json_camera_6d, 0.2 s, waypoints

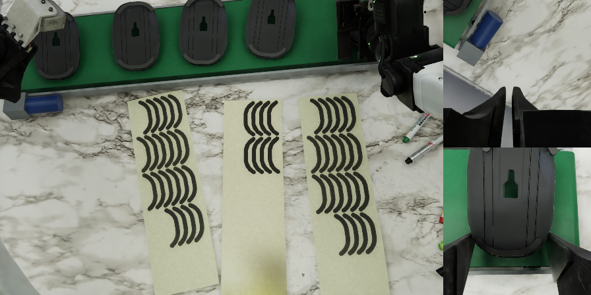R 254 -199 915, 1 -56 83, 99 -9 -7, 79. L -321 -90 821, 28 22 93, 66 66 -35, 9. Camera 852, -9 -38 -92
{"right": {"position": [0.254, -0.199, 0.915], "rotation": [-0.120, -0.820, -0.560, 0.993, -0.094, -0.075], "gripper": 0.079}, "left": {"position": [-0.321, -0.090, 0.821], "rotation": [0.694, -0.719, -0.038, 0.663, 0.660, -0.353], "gripper": 0.009}}

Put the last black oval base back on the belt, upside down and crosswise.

{"right": {"position": [0.255, -0.194, 0.923], "rotation": [-0.119, -0.821, -0.559, 0.993, -0.093, -0.075], "gripper": 0.063}, "left": {"position": [-0.321, -0.090, 0.821], "rotation": [0.694, -0.719, -0.038, 0.663, 0.660, -0.353], "gripper": 0.010}}
